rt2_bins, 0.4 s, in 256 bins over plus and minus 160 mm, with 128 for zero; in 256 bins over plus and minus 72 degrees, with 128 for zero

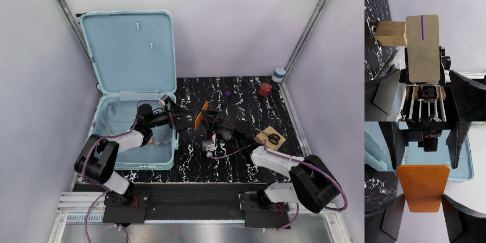R 295 -31 240, 43 90 -3, 6 0 100, 62. L 288 28 243, 33 -94 -1, 2 0 100, 87. Camera -197 10 958, 55 5 -83, 4 -100 -4

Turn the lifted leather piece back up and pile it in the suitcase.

0 125 130 127 128 128 128 194 128 128 128 128 128 128 0
